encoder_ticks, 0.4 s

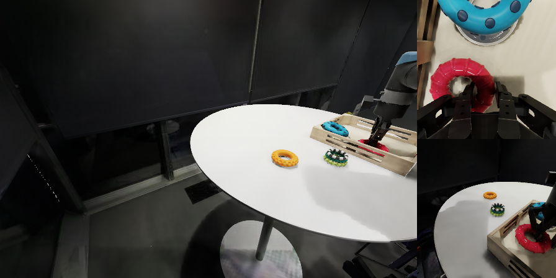R joints -226 -78 117 -128 -90 -65, 440 -260 31, 0 0 -100, 33 -94 0, 27. Camera 278 551 364, 76 -43 -50, -50 -87 -2
-522,1160,3376,587,1025,1306,27

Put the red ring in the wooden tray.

-521,1160,3376,587,1025,1306,47
